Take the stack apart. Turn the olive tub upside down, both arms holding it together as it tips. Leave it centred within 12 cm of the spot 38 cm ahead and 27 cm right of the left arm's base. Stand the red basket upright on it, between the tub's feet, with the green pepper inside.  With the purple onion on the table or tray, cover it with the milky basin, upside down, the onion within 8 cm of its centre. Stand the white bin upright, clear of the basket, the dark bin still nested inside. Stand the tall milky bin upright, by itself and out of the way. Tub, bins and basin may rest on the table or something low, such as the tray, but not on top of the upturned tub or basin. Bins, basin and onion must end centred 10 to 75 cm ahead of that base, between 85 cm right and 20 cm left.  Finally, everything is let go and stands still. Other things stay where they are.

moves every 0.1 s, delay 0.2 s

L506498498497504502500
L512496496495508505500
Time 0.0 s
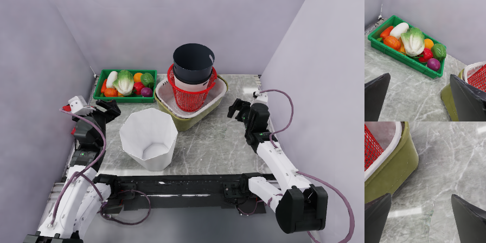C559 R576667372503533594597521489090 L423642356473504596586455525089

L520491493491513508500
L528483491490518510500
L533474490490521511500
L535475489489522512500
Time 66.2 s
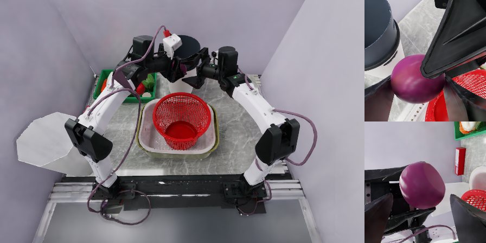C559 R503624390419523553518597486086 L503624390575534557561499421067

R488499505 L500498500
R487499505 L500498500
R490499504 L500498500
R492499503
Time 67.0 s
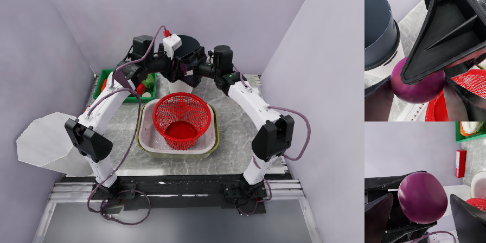C559 R500624392419523554518597486086 L503624390575534557561499421067

R496498500 L500498500
R497499500
hold
hold
hold
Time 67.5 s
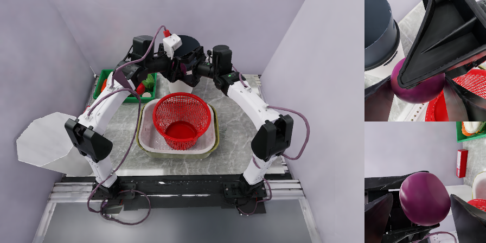C559 R499624392418522554518598487086 L503624390575534557561499421067

R500500500500500500460
R500500500500500500460
R500500500500500500460
R500497499500499501460 L500501498
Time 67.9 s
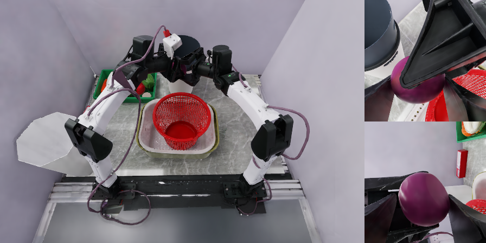C559 R499625393419523554518597486065 L503623391575533558561500421067

R500497499500499501460 L500501498
R500497499500499501460 L500501498
R500497499 L500501498499501500523
R500497499 L500501498499501500523
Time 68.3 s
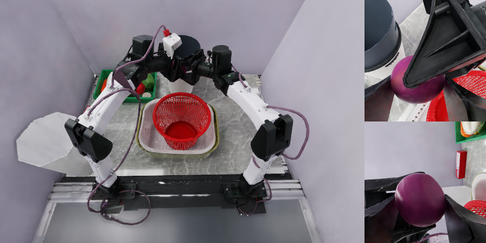C559 R499625393419523554518597486065 L503623391575533558561500421067

R500497499 L500501498499501500522
hold
hold
R501503500
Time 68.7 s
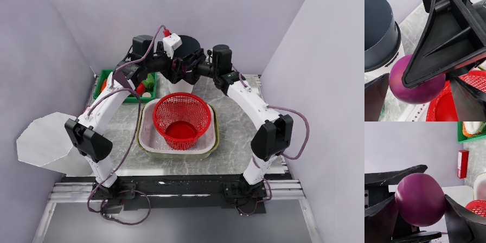C559 R499623393419521554517598486064 L503623390575533557561499421089

R501503500
R501503500 L488495492
R501503501 L477490484
R501503501 L478490483
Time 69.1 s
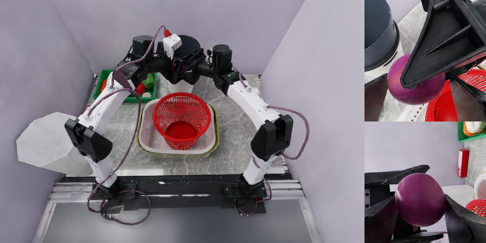C559 R499623392418521553517598486064 L503624390575534556560499420089

R501503500 L466487480501496500500
R501503500 L459486481502493501500
R500503500 L458493483501492502500
R512512506500500494490 L456501492499486503500
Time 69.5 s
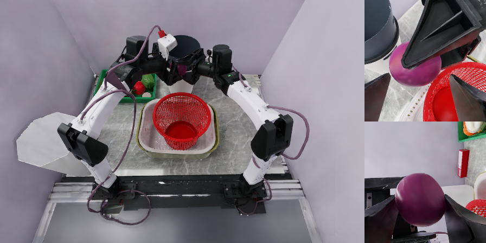C559 R499623392418521553517598486064 L497622386575534557561498421089

R523521511501500490490 L456510501498481505500
R522521510501500489490 L465515505497482505500
R529525513501500486490 L466518508497481505500
R529526511502499485490 L467515508497481504500
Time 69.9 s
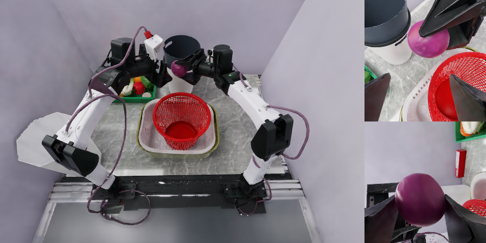C559 R503627395420525554521597487064 L485621382567536565570500428089

R533527512502498483490 L463514508497479504500
R527523508502498485490 L468506506499482503500
R529526509501498484490 L467506506499482503500
R529528508501497483490 L466508505499481503500
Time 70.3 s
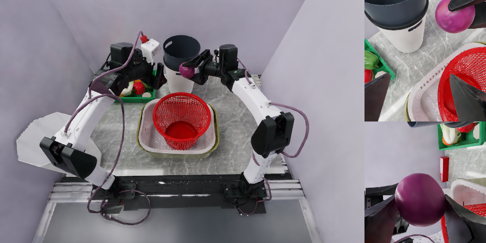C559 R512633400424534556533594488064 L479626384556541572579500439089

R534531510501497482490 L463512506498479504500
R528526507501497485490 L468510505499482503500
R531528507500497484490 L467508505499482503500
R531528506500497483490 L466509505499481503500
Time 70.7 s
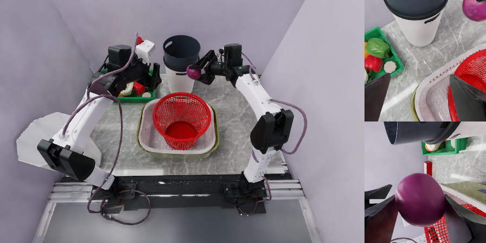C559 R519639403428541556543589490064 L473629386546544577586502448089

R535529508501497482490 L462509506499479504500
R530525506501498485490 L467507504499482503500
R534528505500499484490 L468509505499482503500
R535529505500499482490 L467511507499481503500
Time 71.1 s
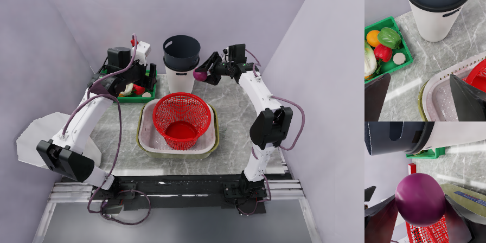C559 R527646407433550555555583492064 L466632387533547582592504460089

R539530507501498481490 L465515508499479503500
R533525505501499484490 L470512507499482503500
R535527503500499483490 L473515512500481502500
R536528502500499482490 L475517517501480502500
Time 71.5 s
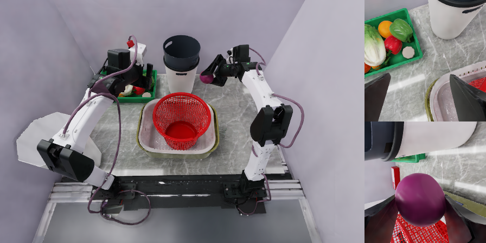C559 R536653410440557556565576493064 L460635389521550584596506472089

R540531502500498480490 L475523522500478502500
R534527502500499484490 L479523521500481502500
R537527501500499483490 L482527526500481502500
R538527500500499483490 L483529529501480501500
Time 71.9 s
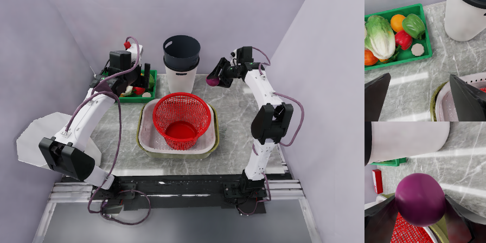C559 R547662412449565556576565494064 L455639392507551586599508487089

R541532498500498481490 L484531533502478501500
R535531496498499484490 L487527528502481501500
R537537494497499483490 L489526528502482500500
R538538493497498482490 L490522529504482500500
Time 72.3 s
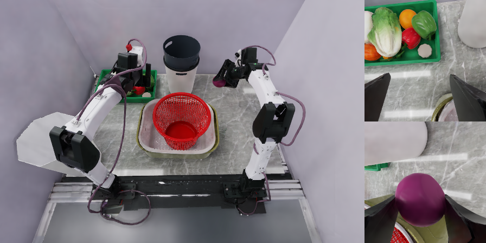C559 R557666414458568559584554497064 L452649400494553584599510501089

R542540493497498481490 L491523533505482500500
R536533495498499484490 L493516529505484500500
R538532496499499484490 L495511528506487500500
R539533495500499483490 L497505528507489499500
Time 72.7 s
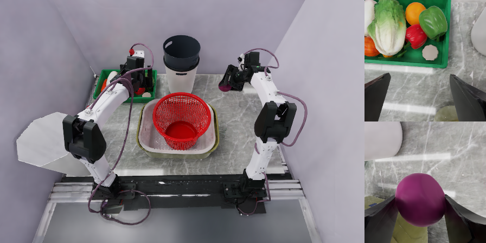C559 R567674413467574558590543497064 L450660406483556581598512513089

R543536495500498481490 L499504531508490499500
R536529495499499484490 L499504527507491499500
R538525496500499483490 L500508525506492500500
R539526497501499483490 L500509523506493500500
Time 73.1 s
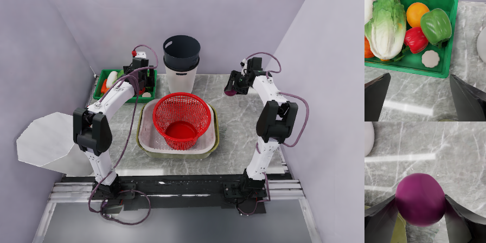C559 R575682412475577558595532497064 L450664412479555581598511518089

R543533494500498481490 L502508526507494500500
R537528493499499484490 L502504523506495500500
R537529495500499484490 L503508525506495500500
R533529497501499485490 L503508525506495500500
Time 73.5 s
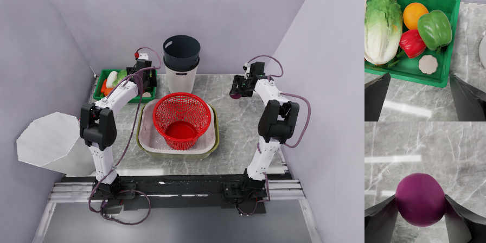C559 R587689412487579560598518498064 L451671417477555580597511521089

R531534496500499486490 L503509526506495500500
R525533495499499489490 L503511525506496500500
R519528497499499491490 L503509523505496500500
R513522497499499493490 L502505521506496500500
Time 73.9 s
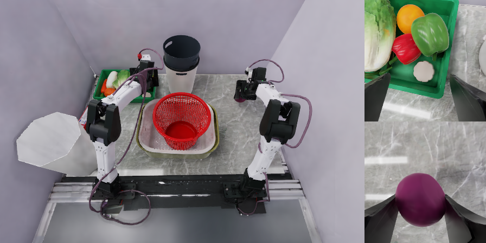C559 R594697412494579561600508500064 L453677423476555580597511521089

R509518497499500495490 L501501520506496500500
R507516495498500496490 L500499517506496500500
R506517494497500497490 L499496513505496500500
R506519493497500497490 L498494510505496500500
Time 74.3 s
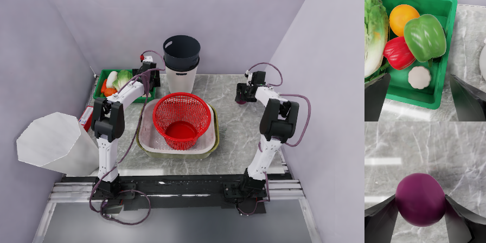C559 R596700413496578563600505500064 L454681427476554581597511521089

R506520492497500497490 L498493508505496500500
R505521491496500497490 L497493507505496500500
R506519492496501497490 L497493507505496500500
R506515493497501497490 L497493507505496501500
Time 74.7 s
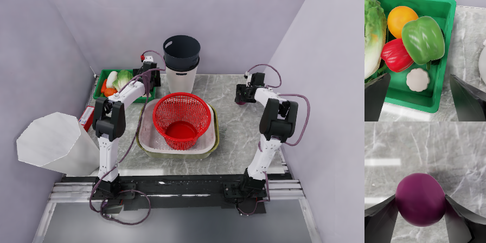C559 R596703413496578563600504501064 L454681427476554581597511521089

R505512492497501498490 L497494506504496501500
R505511492497500498527 L498496505503497501500
R505509492497500498527 L500499502
R505509492496500498525
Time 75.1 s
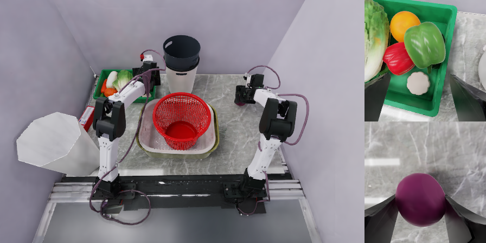C559 R596705413497578563600504501065 L453679429474551582596510525089

R504509492496500498500
R503507493497500499500 L502502499
R501506494497500499500 L502502499
R500505495 L501502499
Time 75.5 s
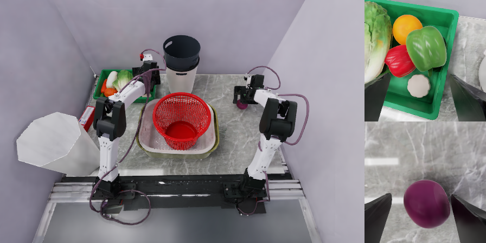C559 R597705412498578562600502501089 L453679429472550582596510526089

R500502498 L500502499
R499501498
R499501498
hold
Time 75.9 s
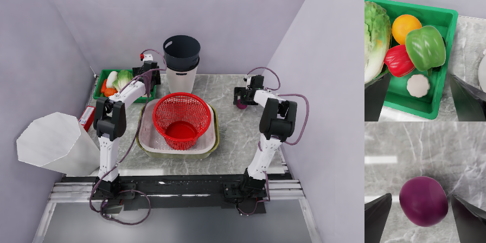C559 R598707411499579561600501500089 L453679429473550582596510526089

hold
hold
hold
hold
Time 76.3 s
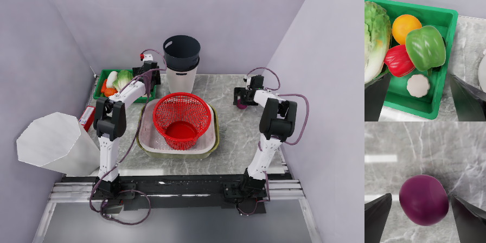C559 R598707411499580560600501500089 L454679429473550582596510525089

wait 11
R499487495 L499509508499499500500
R500475489 L498516516499498500500
R500462482 L497522524500497500500
R500448478 L496523527500497499500
R501448482503500499500 L496513520501497499500
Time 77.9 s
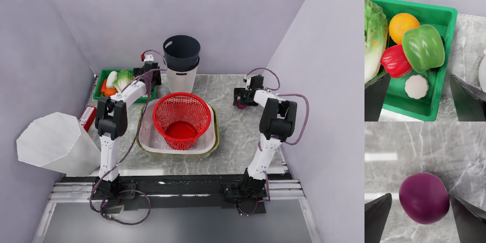C559 R597707409498581558600502500089 L454683431473551582596511525089

R502445483504501499500 L493504519503497499500
R501450481 L490499518504497499500
R501454479 L488498520504497498500
R501448479 L487501520504497499500
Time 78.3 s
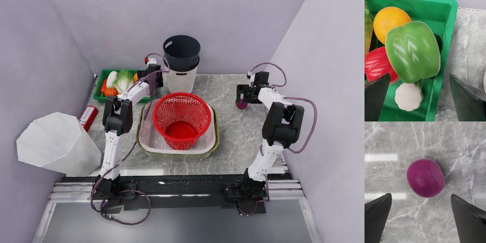C559 R597694404499580560600502500089 L455691436472553580596512525089

R502445483 L488504518503498499500
R502444487503500499500 L490503516503498499500
R502447490504500499500 L492499515503499499500
R502458491504499499500 L492496513503499499500
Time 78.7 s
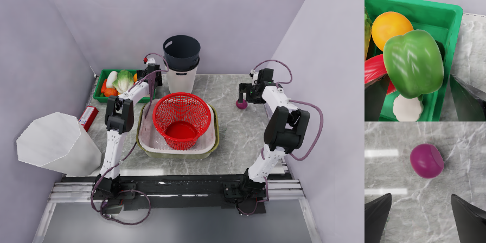C559 R597684399499582558600502499089 L454695440471553580596512527089

R502464491503499499500 L491494510503499499500
R502467492503499499500 L492495507
R501467494504499500500 L492494506
R501465496505499499500 L492494506
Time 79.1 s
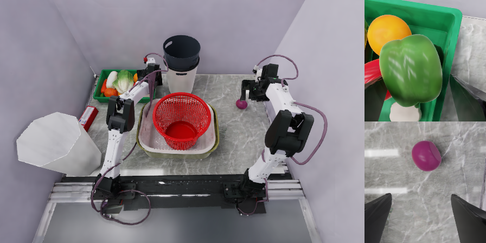C559 R598679396499582557600502499089 L453695442472552581596511527089

R501465496506499499500 L492494506
R500465497506499499500 L493495506
R500465497506499499500 L493495505
R501467498506499500500 L493495504
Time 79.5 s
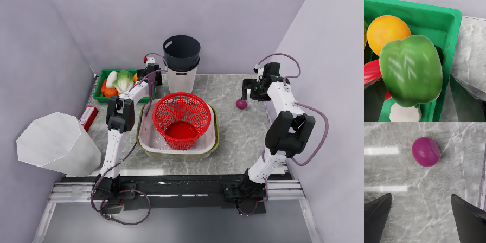C559 R598676395499583556600502499089 L453695443473552581596510526089

R501470499506499500500 L494495503
R501473499506499499500 L495495502
R500475500506499499500 L496496502
R499475500506499499500 L497496501
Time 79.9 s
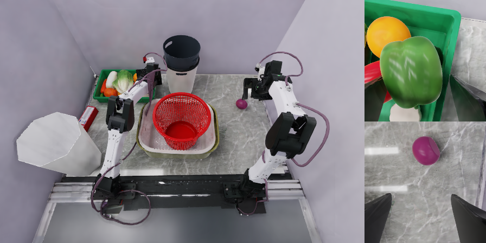C559 R598674394499583556600502499089 L453695443473552581596510526089

R499476501506499499500 L498496501
R500482502505499500500 L498497500
R500494501 L499497500
R500504500
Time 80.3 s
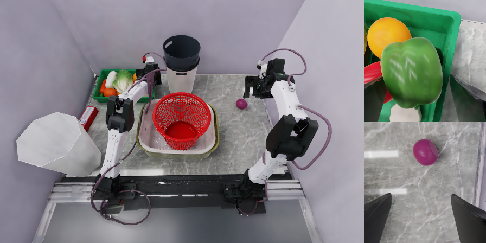C559 R598668394500580560600501500089 L452695444472551581596510527089

R500508500 L507501498
R500508500 L511501498
R500508500 L510501498
R500508500 L508501498
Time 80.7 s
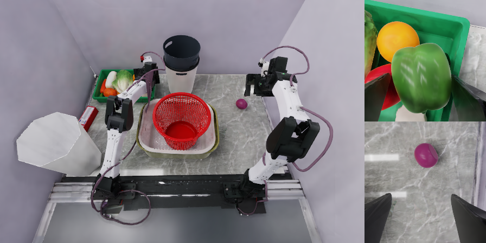C559 R598666394499578562600501500089 L449694444469550581595510530089

R500508500 L507501498
R500507500 L506501498
R500507500 L506501498
R500507500 L505501498
R500507500 L504501498
R500505500 L501501499
R500503499
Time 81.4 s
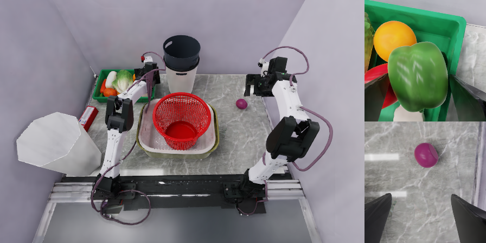C559 R598667394499579561600501500089 L450694444471550581595510529089

L498501499
L498500499
L498500499
hold
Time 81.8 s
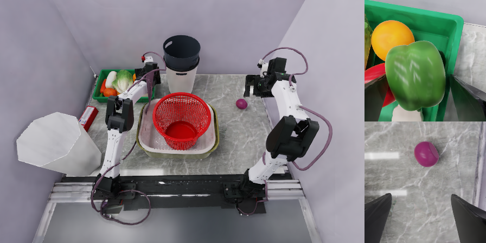C559 R598668394499580560600502500089 L451694444471550581595510528089

hold
hold
hold
L499499500500499500460
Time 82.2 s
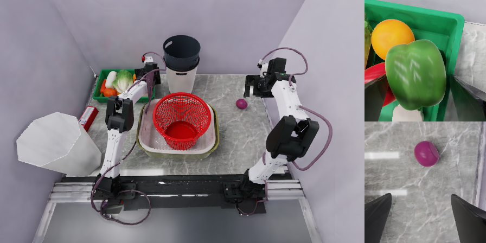C559 R598668394499580560600502500089 L451694444471551581595510528089

L499499500500499500460
L499499500500499500460
L500499501500500500460
L500499501500500500460
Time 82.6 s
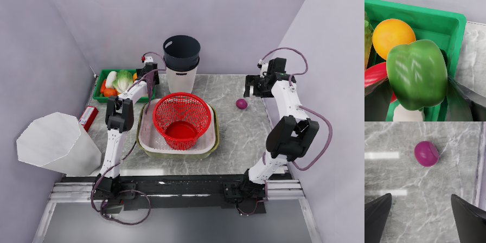C559 R598668394499580560600502500089 L450694444470551581595511528072

L500499501500500500460
L500484499503502500490
L500470497507504500490
L502453491509506500490
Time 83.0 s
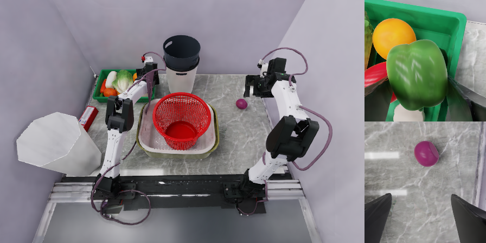C559 R598668394499580560600502500089 L450694443470551581595511528072

L504436487511509499490
L508420479510511498490
L508430485510509498490
L511435477506510497490
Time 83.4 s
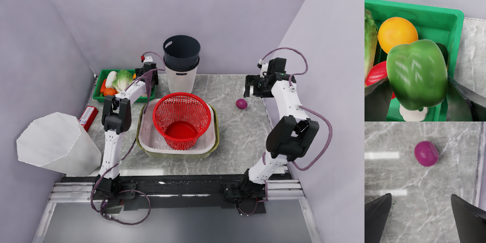C559 R598668394499580560600502500089 L451689440474550582596511524072

L515445467500512498490
L519453454493515499490
L522449447491517499490
L524444444491518498490
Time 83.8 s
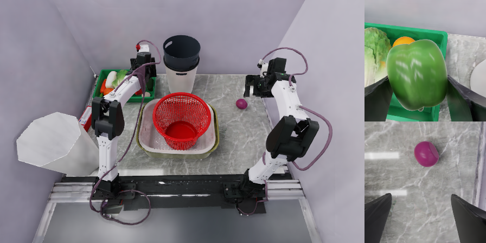C559 R598668394499580561600502500089 L452667434482545588598506518072

L523444442491518498490
L523444443491518499490
L526446440490519499490
L528449436490520500490
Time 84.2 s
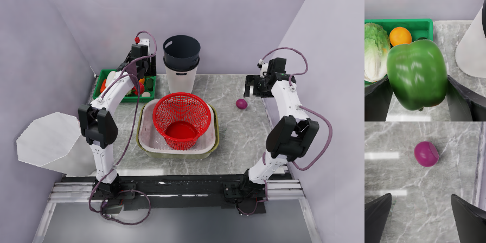C559 R598668394499580561600502500089 L459649418497553585600504501072

L527461437489519501490
L524473440489518502490
L522481445489517502490
L515490459491513502490
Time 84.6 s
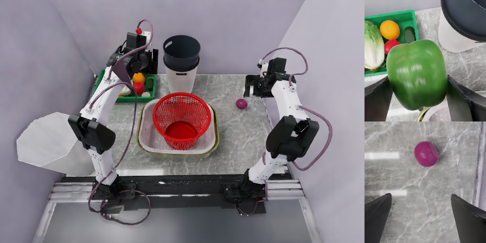C559 R598668394499580561600502500089 L467634402511559580599503484072

L516492459492513503490
L518492457493513503490
L521489452493515503490
L518486460496513501490
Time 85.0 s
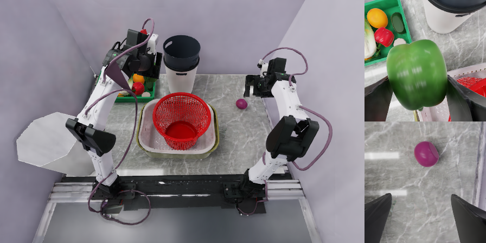C559 R598668394499580561600502500089 L471633392517567572596504473072

L517486460496513501490
L516491458495513502490
L521494454494515503490
L518496461495513502490
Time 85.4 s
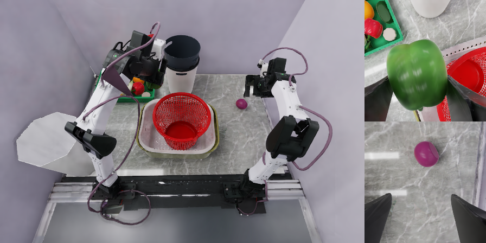C559 R598668394499580561600502500089 L477631381523572565593504462072

L518496460495513502490
L517497460495513502490
L519498455494515503490
L518497462496513502490
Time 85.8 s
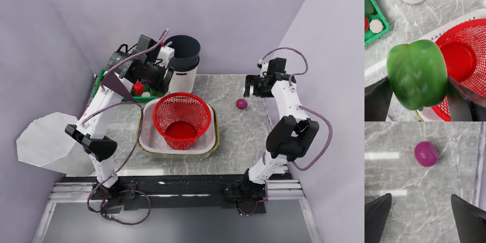C559 R598668394499580561600502500089 L482632371528577558588504453072

L517497461495513502490
L516497461495513502490
L519498455494514502490
L516499463495512501490
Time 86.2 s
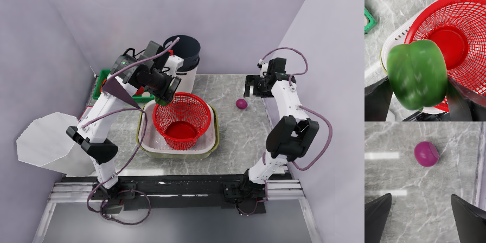C559 R598668394499580561600502500089 L488633360531581550582504442072

L516509466494512502490
L517515469493511503490
L517519471493510503490
L517531480493509504490
